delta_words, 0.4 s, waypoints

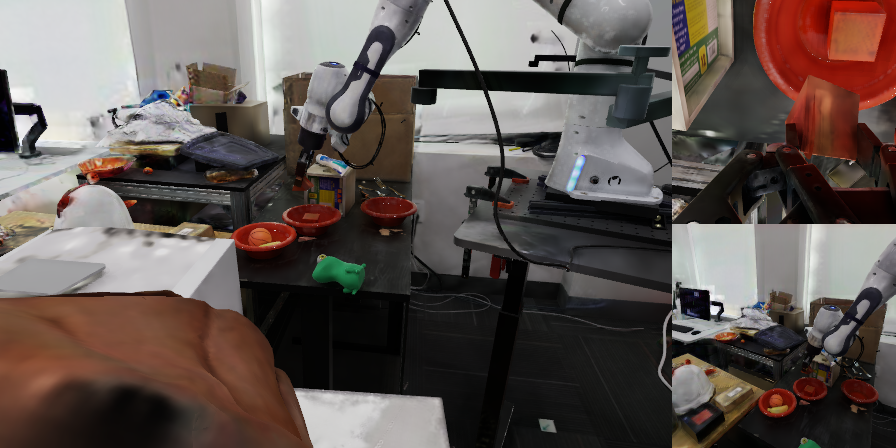R -104 405 1277, -26 95 17, -16 13 -98, 45. Camera 558, 0 39 92, 100 0 0

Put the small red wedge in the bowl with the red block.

R right 28 down 23 away 12 tipnear 1 ccw 11 tipright 2 close 40
